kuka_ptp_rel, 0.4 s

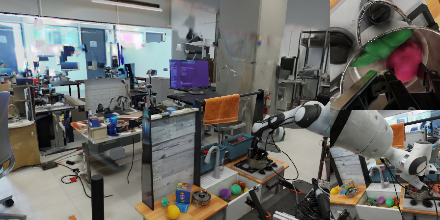R joints -42 85 19 -44 -9 135 -1, 697 -393 167, 23 11 -97, 54 81 22, 39. Camera -146 912 860, 80 -55 -23, -57 -82 0

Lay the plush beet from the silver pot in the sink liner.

PTP_REL {A1 0.10, A2 0.00, A3 -0.16, A4 -0.02, A5 0.19, A6 0.10, A7 -0.03}
GRIP(0.0)
